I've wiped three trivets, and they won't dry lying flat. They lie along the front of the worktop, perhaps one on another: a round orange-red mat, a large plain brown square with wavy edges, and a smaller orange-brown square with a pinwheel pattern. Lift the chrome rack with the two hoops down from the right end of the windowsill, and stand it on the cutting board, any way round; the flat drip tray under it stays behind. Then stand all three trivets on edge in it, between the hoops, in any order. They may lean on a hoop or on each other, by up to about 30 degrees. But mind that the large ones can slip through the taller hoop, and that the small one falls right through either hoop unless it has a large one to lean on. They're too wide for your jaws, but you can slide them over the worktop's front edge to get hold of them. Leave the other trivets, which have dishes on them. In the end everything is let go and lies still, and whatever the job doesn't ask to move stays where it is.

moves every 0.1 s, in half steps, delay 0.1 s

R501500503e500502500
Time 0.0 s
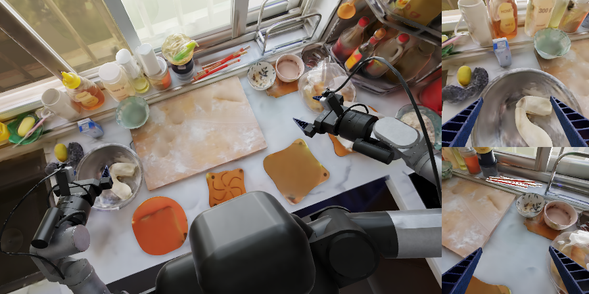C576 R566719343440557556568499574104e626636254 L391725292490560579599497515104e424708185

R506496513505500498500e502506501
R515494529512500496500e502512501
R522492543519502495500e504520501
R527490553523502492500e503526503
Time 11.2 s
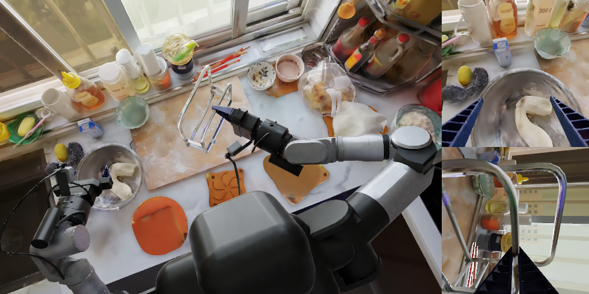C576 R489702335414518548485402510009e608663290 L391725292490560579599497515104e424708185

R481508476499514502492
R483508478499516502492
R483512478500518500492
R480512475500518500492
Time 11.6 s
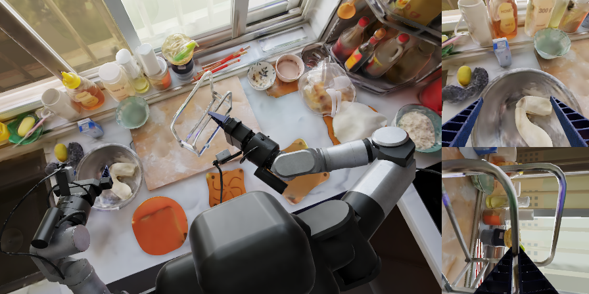C576 R486704332421518558487402512009e603671292 L391725292490560579599497515104e424708185

R481506478499514502492
R481508478497514501492
R481510478500516500492
R480512475499518502492
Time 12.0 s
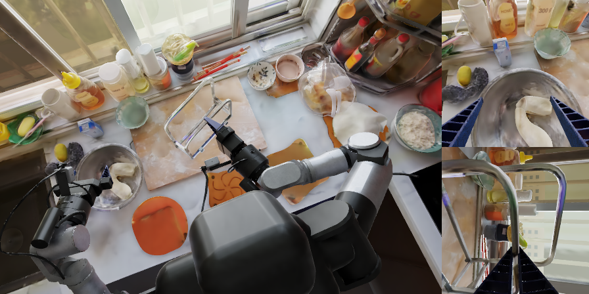C576 R483706328429518568488402514009e593684291 L391725292490560579599497515104e424708185

R482510480499516502492
R484510481500514500492
R482510480502516501492
R479512477502518501492
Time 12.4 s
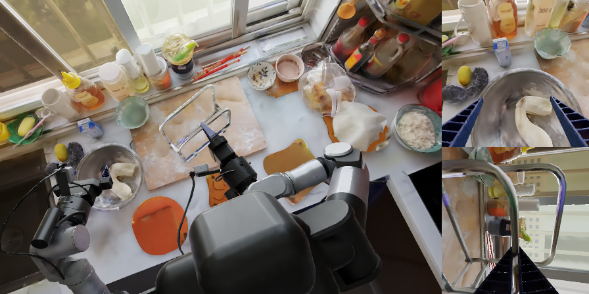C576 R480709324441518579491402516009e580698286 L391725292490560579599497515104e424708185

R480510479500514500492
R483508483500514500492
R485506484502514501492
R483508483502512501492
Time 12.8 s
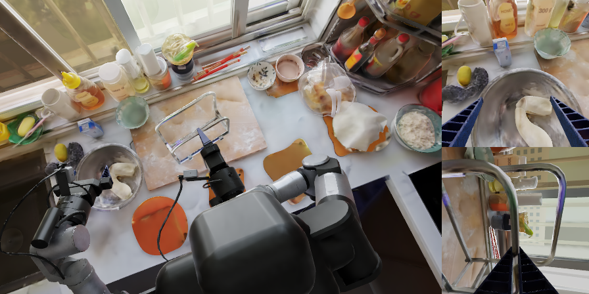C576 R478711321450519585493402518009e570705281 L391725292490560579599497515104e424708185

R484508485502510501492e467530453
R486506486502508501492e473530449
R489504489502508501492
R490504492502506501492
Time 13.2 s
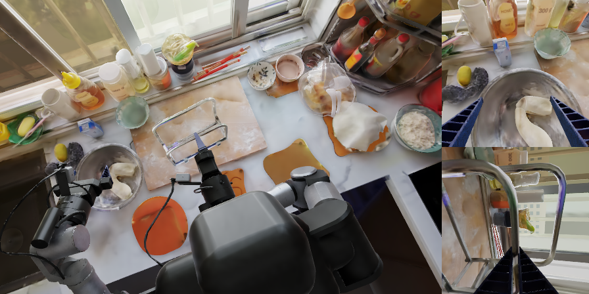C576 R476713318458519589494402518009e562711273 L391725292490560579599497515104e424708185

R488504491502504501492
R488504491503504499492e485514462
R488502491502504501492e486516458
R492504493502504501492
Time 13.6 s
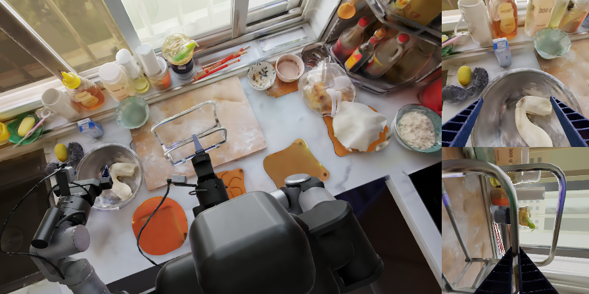C576 R475714317463519591495402518009e558713268 L391725292490560579599497515104e424708185

R490502492502504501492
R490502492
R488502491502500501492
R490500494503502499492e490506475
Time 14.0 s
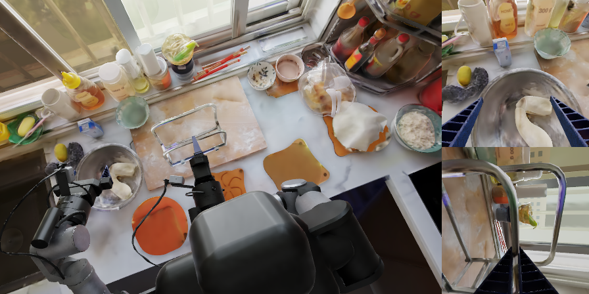C576 R474716316466519592496402519009e555714264 L391725292490560579599497515104e424708185

R490498494e492506476
R493502495
R493502497
R491502496
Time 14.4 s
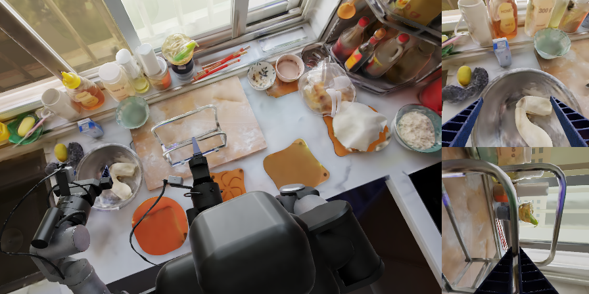C576 R474717316468519593496402519009e554715261 L391725292490560579599497515104e424708185

R491502496
R491502495
R491502495
R491502495
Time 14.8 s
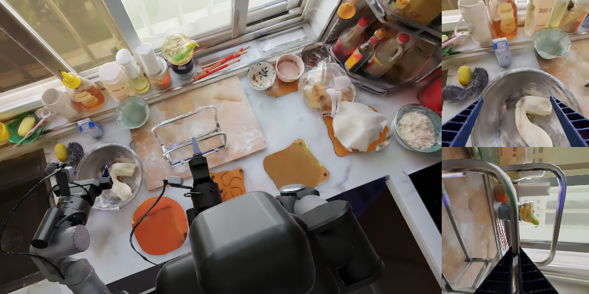C576 R474718316468519593496402519009e554715261 L391725292490560579599497515104e424708185

R491500496
R493498497
R493498495
R493498495
R493498495
R493500495
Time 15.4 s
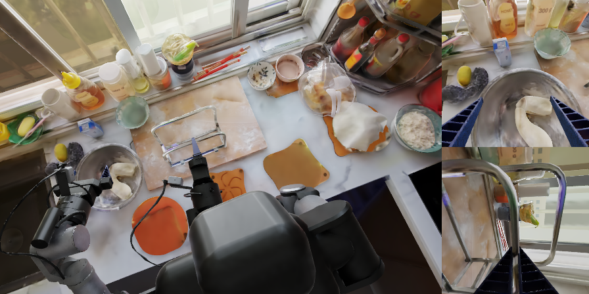C576 R474718316468519593496402518009e555715261 L391725292490560579599497515104e424708185

R496500499
hold
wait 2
R500500500500500500526
R500500500500500500526
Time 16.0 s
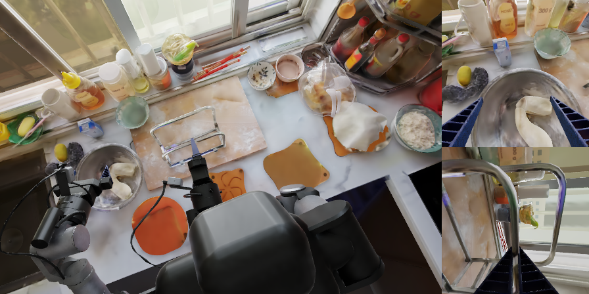C576 R473718315467518593496402518013e555715261 L391725292490560579599497515104e424708185

R500504500500500500518
R501506498
R501506498
R501506498
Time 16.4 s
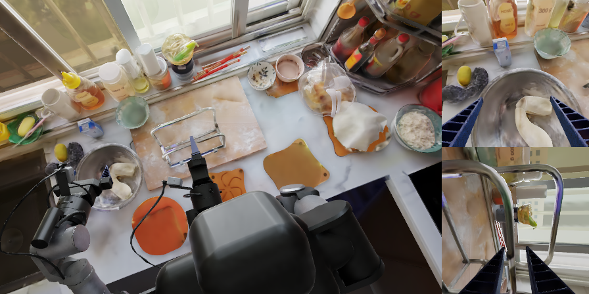C576 R473717315467517593497401517034e555715261 L391725292490560579599497515104e424708185

R502504501
R501502498502486501540
R500500496503470503540
R500498494503464503526
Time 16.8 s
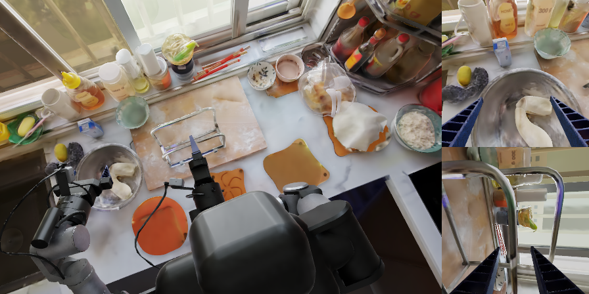C576 R473718315460516590495401516058e560714263 L391725292490560579599497515104e424708185

R501496492505462504507
R504494491505462504500
R507496488504464501500
R513492483502466501500
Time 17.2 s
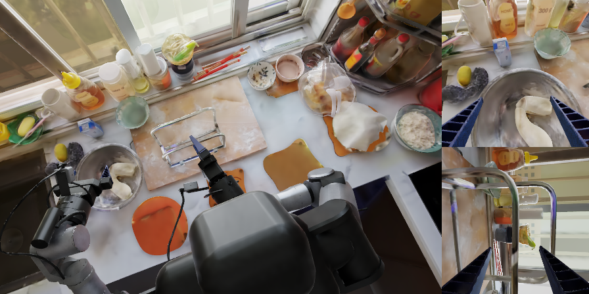C576 R473718313436513576494401512074e578708273 L391725292490560579599497515104e424708185

R518492481500468500500
R515494484500478500500
R515494484500478500500
R516494480500472500500
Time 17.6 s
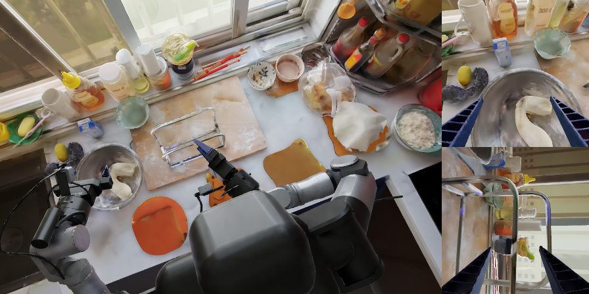C576 R476717310422513562492401510074e591697280 L391725292490560579599497515104e424708185

R518494486502478501500
R520494488492488505500
R523496490480494507500
R522494493482498508500
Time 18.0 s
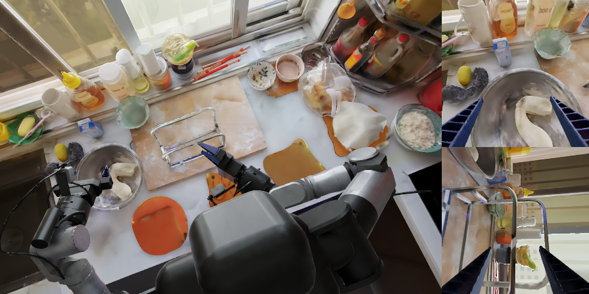C576 R480716307414513550493401514074e600688283 L391725292490560579599497515104e424708185

R520494497479502509500
R522496498477504510500
R520494497479504509500
R518496498482504508500
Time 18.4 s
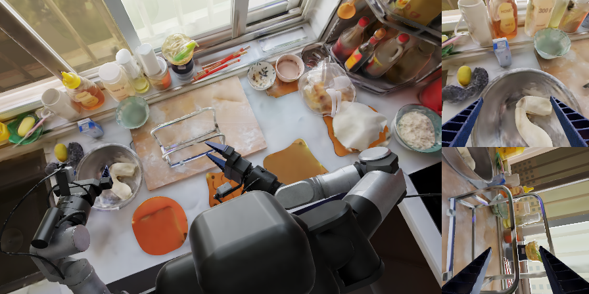C576 R485715306414515549500405530074e605683282 L391725292490560579599497515104e424708185

R516494498482504508500
R516496498483504506500
R513496499485504505500
R511496498487502506500
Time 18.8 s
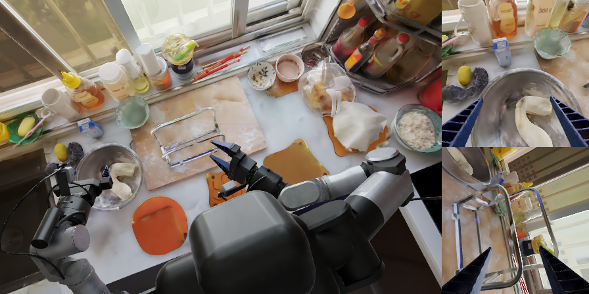C576 R488714306415517550506409542074e608681281 L391725292490560579599497515104e424708185

R511496498489502506500
R511496500490502505500
R509496499490502505500
R507496498490502505500
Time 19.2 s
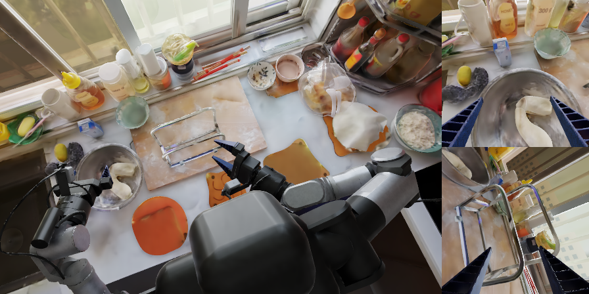C576 R491714306415518550511414549074e610678280 L391725292490560579599497515104e424708185

R507498498492502503500
R507498498495502502500
R505498498495502502500
R506498500492502503500
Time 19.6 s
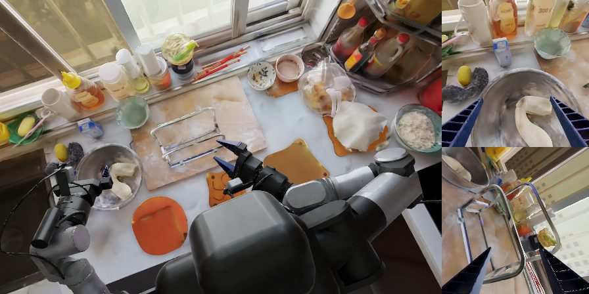C576 R492714306416519550514417554074e611677279 L391725292490560579599497515104e424708185

R508498501492502503500
R507498498492502503500
R505496498492502503500
R507496498492500503500
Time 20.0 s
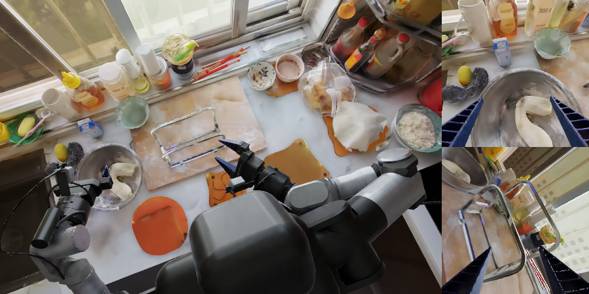C576 R494714306416520551516420558074e612675279 L391725292490560579599497515104e424708185

R506498500492500503500
R506498500493502502500
R507498498493502502500
R504498500
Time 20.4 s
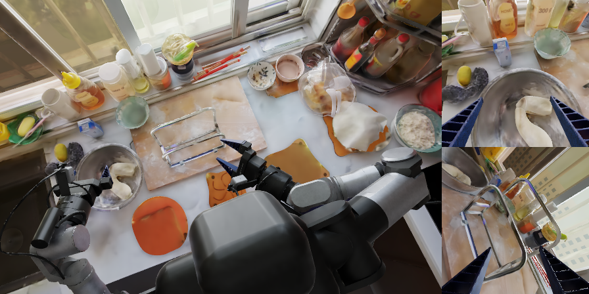C576 R495713306416521550518424563074e613673279 L391725292490560579599497515104e424708185

hold
hold
hold
R501500503e501502498
R507508509496504500500e501500498
